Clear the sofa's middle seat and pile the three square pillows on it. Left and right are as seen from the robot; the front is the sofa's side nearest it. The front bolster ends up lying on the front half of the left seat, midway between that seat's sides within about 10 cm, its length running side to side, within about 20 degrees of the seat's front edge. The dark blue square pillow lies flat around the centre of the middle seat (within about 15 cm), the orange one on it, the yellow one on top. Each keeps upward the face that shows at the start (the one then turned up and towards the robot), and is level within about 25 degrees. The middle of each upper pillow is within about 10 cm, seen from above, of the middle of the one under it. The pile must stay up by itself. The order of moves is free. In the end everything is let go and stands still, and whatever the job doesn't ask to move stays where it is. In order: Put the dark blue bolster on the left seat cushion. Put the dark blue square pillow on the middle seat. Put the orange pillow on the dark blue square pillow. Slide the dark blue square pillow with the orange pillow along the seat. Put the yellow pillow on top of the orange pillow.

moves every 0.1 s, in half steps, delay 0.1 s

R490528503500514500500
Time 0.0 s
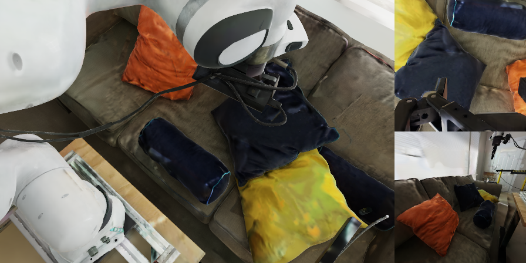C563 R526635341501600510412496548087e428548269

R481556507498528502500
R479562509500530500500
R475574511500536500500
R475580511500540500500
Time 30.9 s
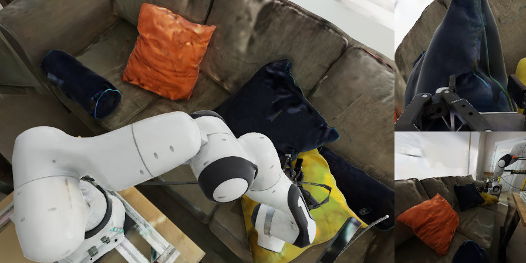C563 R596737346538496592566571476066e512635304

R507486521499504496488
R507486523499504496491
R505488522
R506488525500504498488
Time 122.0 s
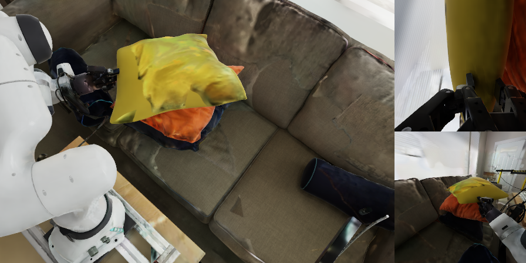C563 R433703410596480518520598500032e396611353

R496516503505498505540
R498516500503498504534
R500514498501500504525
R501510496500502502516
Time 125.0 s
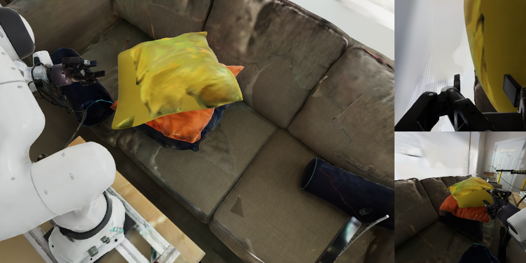C563 R421689406599487507513599507052e393601348

R596398464499528518460
R605396459499530522463
R619394455498528527472
R627392454496526529482
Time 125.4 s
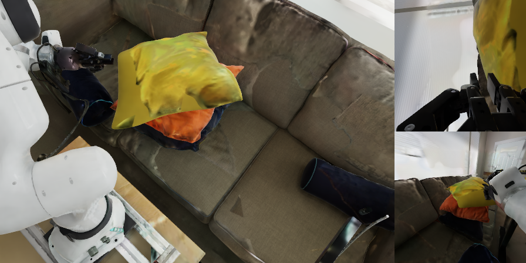C563 R435675403599494490507599508013e404587346

R616406452494520529492
R604420449496516527500e572388419
R592432449495512525500
R565450459494506517500
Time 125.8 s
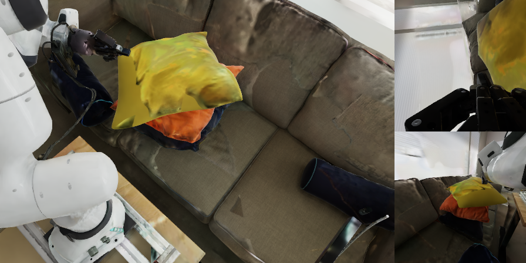C563 R452663398597507477495599510000e416572339

R565456459492502517500
R571462458490500517500
R582460454491500519500
R569464460490500517500
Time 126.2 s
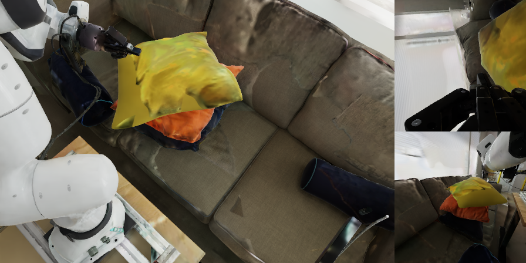C563 R461658394595514473488599509000e421564332

R573464458491500519500
R577466455491498519500
R584466450491498521500
R571470458492498517500
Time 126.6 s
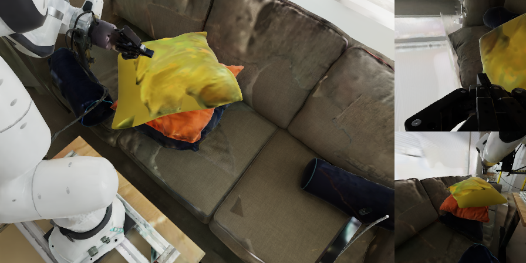C563 R473655388593523470478597508000e427558323

R573472456490494517500
R577476455490492517500
R586478450489490520500
R573478460490488514500
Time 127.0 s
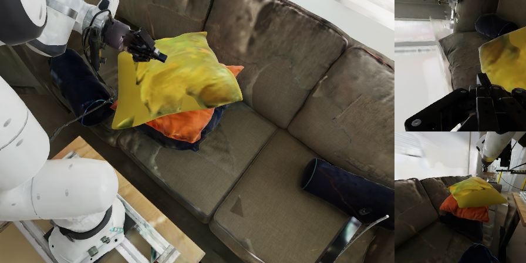C563 R482654383590530468470595507000e430554316

R577480459490486514500
R579484457488486516500
R588488451488486516500
R575486459489486512500
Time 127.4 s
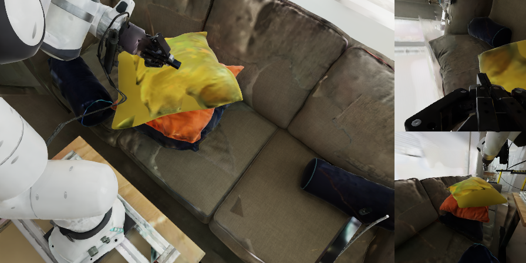C563 R492655377587537468462592504000e434551308

R575490457489484512500
R575494455488482514500
R582500452486482516500
R571496458488484512500
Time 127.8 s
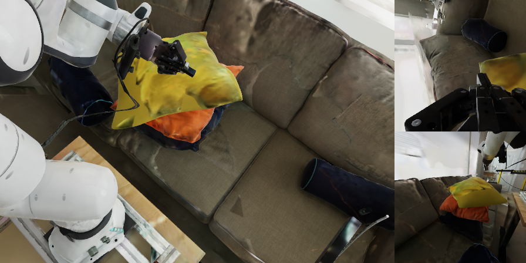C563 R502656372585543469455589501000e436549301

R573500456489482512500
R573504456488482512500
R580510451488480514500
R565504459487482510500
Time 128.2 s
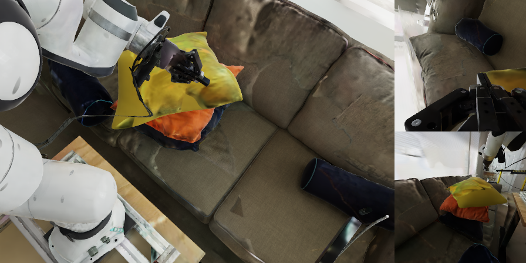C563 R512659366582549471448585496000e438548296

R567508456489482510500
R567514456487482510500
R576520451488480512500
R563514459487482508500
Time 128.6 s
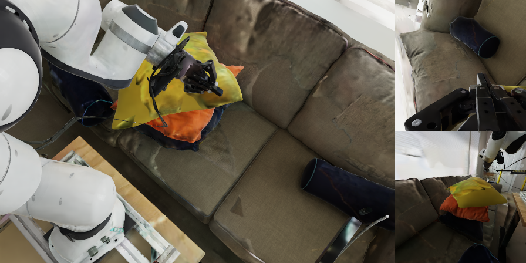C563 R522663360580554473442581492000e441547293

R565516457487482508500
R565522459487482510500
R573530456487480510500
R561524461489484508500
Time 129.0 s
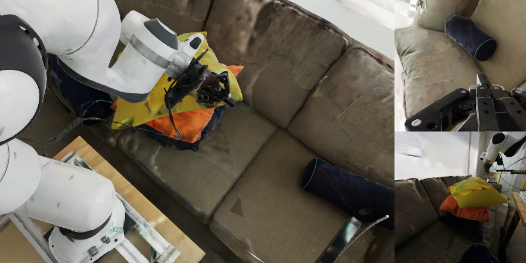C563 R531668354578558475438578488000e443548291

R563532461487484508500
R564538463487484508500
R573544460485482508500
R564534467486484504500
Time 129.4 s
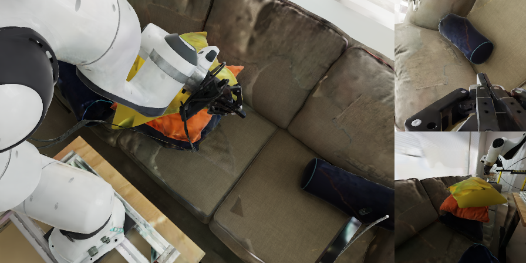C563 R538673348575562477435574484000e446548293

R568538468486484504500
R571542472488484504500
R578550467488482504500
R569540472488486504500
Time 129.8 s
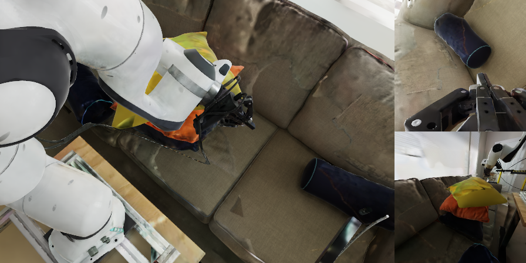C563 R546680342574564478433571480000e450549297

R569546472490486503500
R569550474492486503500
R577558471492486503500
R565550475492488501500
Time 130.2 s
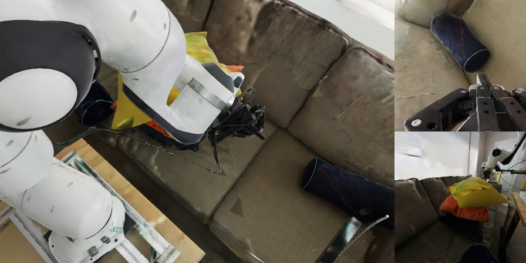C563 R554687337572566479431568476000e455552303

R567554475494490501500
R567560477496490499500
R573566474496490499500
R561556477496492499500
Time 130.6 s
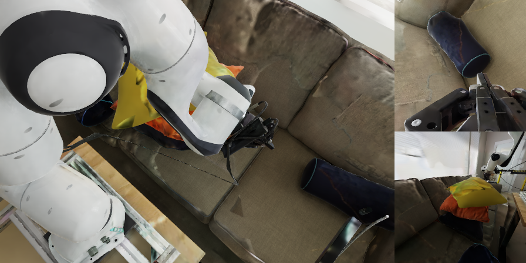C563 R562694332572566480431567474000e462557310

R563560477496492499500
R566564479498490498500
R571572476498490500500
R560560482498490500500
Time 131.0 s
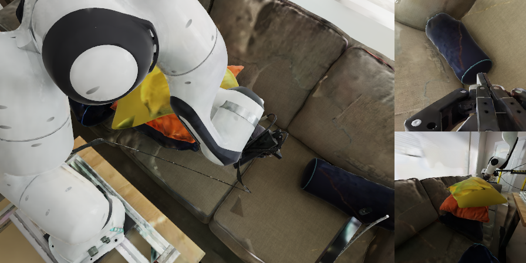C563 R569702327573566480431568473000e469563316

R560566484500492500500e569556519
R561572488502494498500
R565578485504494497500
R555566488502494498500
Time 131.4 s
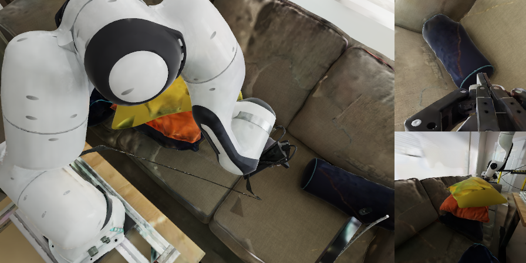C563 R576710323573565480432568474000e477570319

R557570488504494497500
R559572490505496495500
R565580489507498493500
R555566492505496493500
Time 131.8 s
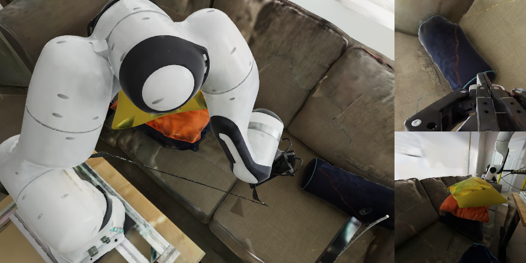C563 R583719319573565480432570477000e485578321

R559570492505496493500
R564572493505496491500
R569578490507498489500
R560566494505498491500
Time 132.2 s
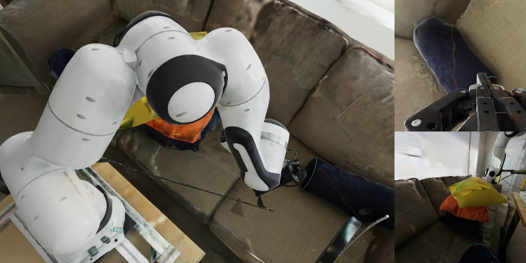C563 R589729316574564480433572481000e492587321

R560572494509500489500
R562576495512504486500
R566582495516506484500e558586464
R556570498514504488500e550574465
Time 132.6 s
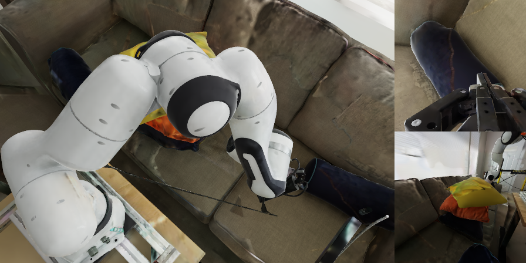C563 R596738313576562480435575488000e499597320

R558574496516504488500
R562574495518506485500
R568580497520508481500
R555570501516504484500
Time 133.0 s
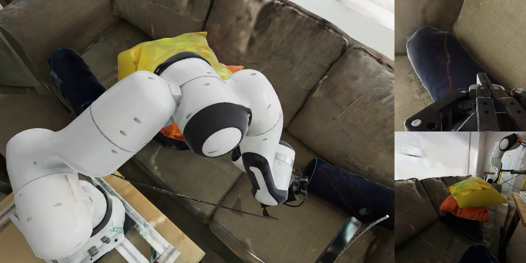C563 R603748310577560479439579499000e504607316

R555576501514504486500
R555576502514504486500
R557574502514504486500
R547558502511502488500
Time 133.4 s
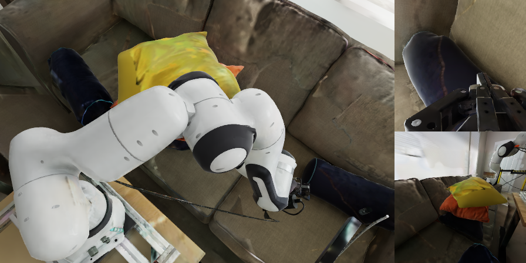C563 R608758309579557479443582508000e508618314

R540554500507500491500
R535548503503498494500
R531542504501496494500
R527538504501496496500
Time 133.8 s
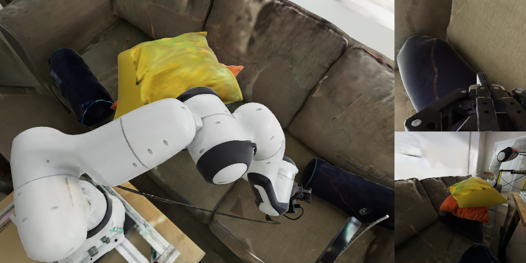C563 R612765308580556479446583513000e510627311

R523534503
R521530503
R519528503
R518528501
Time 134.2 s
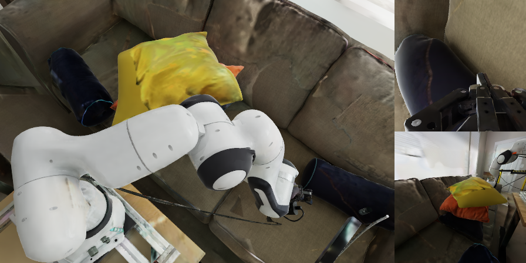C563 R614769308581555480447583513000e510632310

R516528502
R514524502
R510520503
R508514503
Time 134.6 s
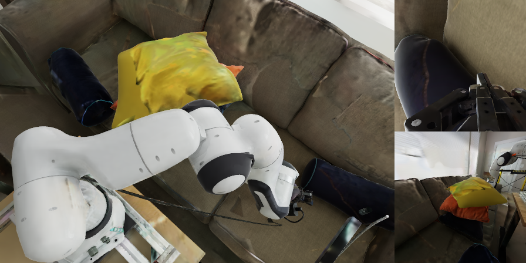C563 R616771307581554480447584514000e510636309

R507512505
R505510503
R505508503
R502506502
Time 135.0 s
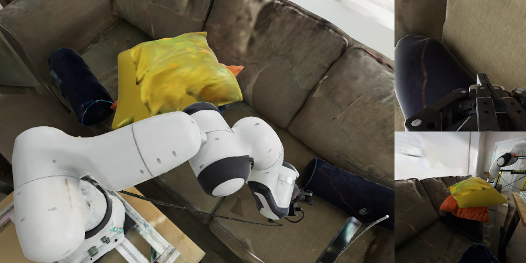C563 R616772308581554480447584514000e510637308

hold
hold
hold
hold
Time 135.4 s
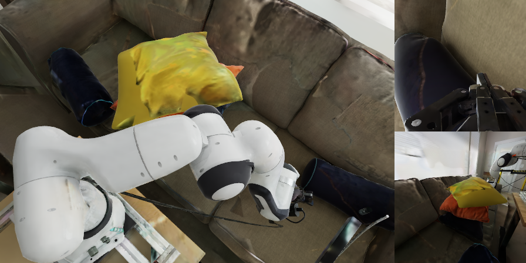C563 R617773308581555481447584512000e511638307

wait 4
R502502516
R504506532
R506508544
R507510548
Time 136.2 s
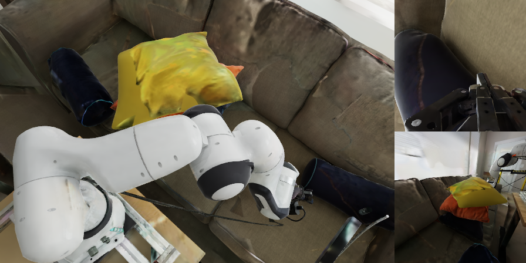C563 R617773310582555482446584512000e511638307

R506510546
R506508544
R506508542
R506506542
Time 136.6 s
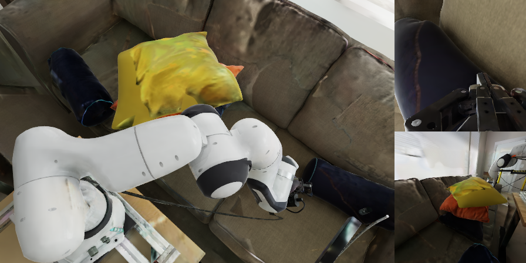C563 R618774317582555482446584511000e510640308

R505506552
R504508558
R504508560
R502510560
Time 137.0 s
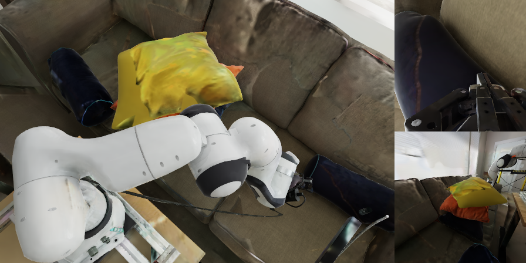C563 R619773321581555481446584512000e509642309

R500510559
R499512555
R497512549
R495514539
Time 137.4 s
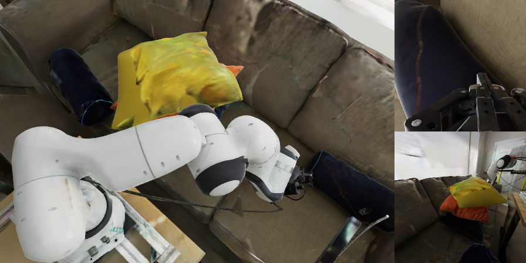C563 R620773327581555481446584512000e509643310

R495514537
R493514537
R494512541
R494512543
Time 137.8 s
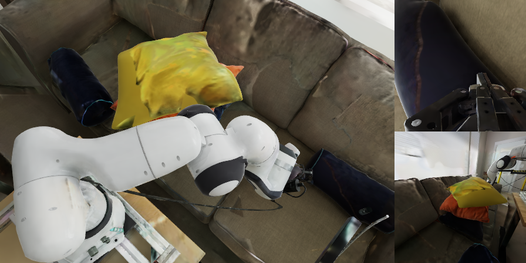C563 R621773329581555481446584512000e508645311

R494512541
R493514533
R492514527
R489514524
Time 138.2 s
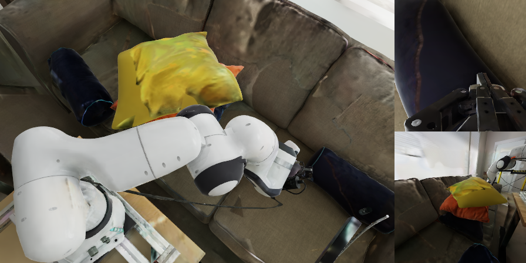C563 R621773331582555482446584512000e508646311

R489512522
R489512522e496512503
R489512522e496512503
R489512520
R490512517
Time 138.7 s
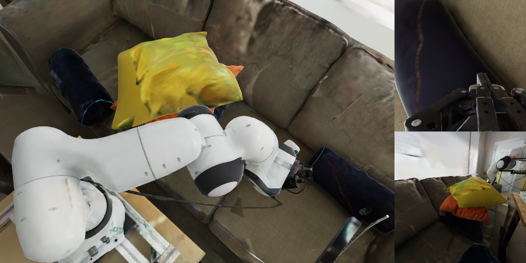C563 R621773332582555481446584512000e508646311

R490512517
R490512517
R490512517
R481504493
R471498468
R458480447500502498514
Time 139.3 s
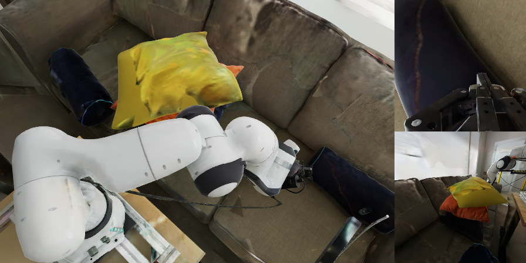C563 R621773332581555482446583512000e508645310

R450460428500504498514
R444424429499506496540
R439392436499506496538
R432372445499506496540
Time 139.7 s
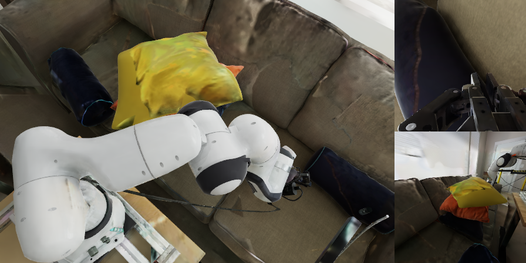C563 R616772325581556483445583511018e509638310

R424362450499506496540
R436390458499506496540
R449420467499506494540
R462450475499506494537
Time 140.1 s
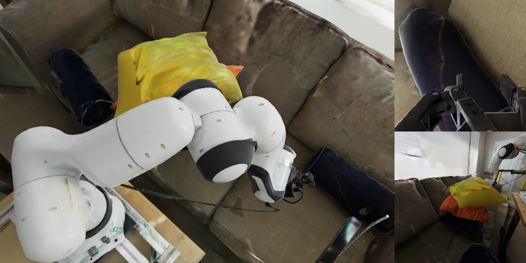C563 R610758321581557483444582511054e509621311

R473470480499504492529
R481478482499504492519
R488480486499504492510
R490482489499504494500
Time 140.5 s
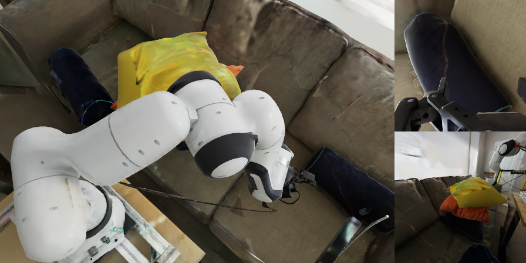C563 R607755319581556482445583511087e508615312

R493486493
R497490496
R499496496
hold
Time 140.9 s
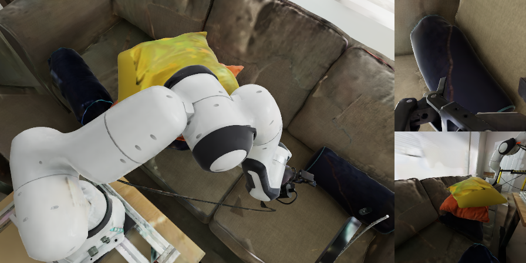C563 R606753318582554481447584512087e507613314

R502504498
R502506500
R500506500
R502506500
R502506500
R502506500
R502506500
R502506500
R502506500
R502506500
R502506500
R502504500
R502502502
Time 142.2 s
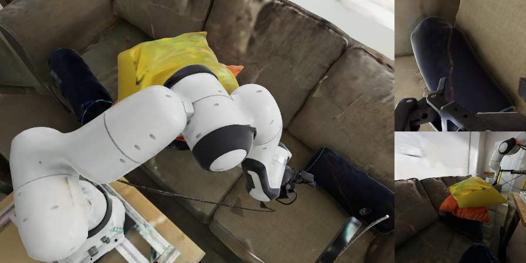C563 R606753318582554480447584512087e507613314

hold
hold
hold
hold
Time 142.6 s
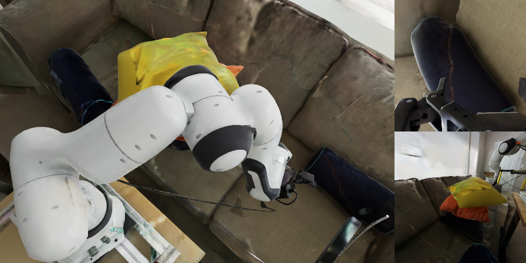C563 R606753318582554480447584512087e507613314

hold
hold
hold
hold
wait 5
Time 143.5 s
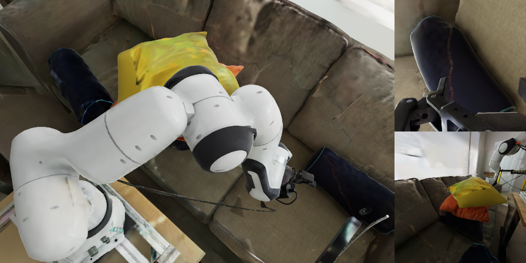C563 R606753318582554480447584512087e507613313

hold
hold
hold
hold
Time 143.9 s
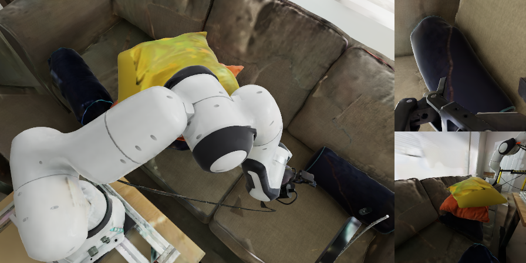C563 R606753318582554480447584512087e507613313

done
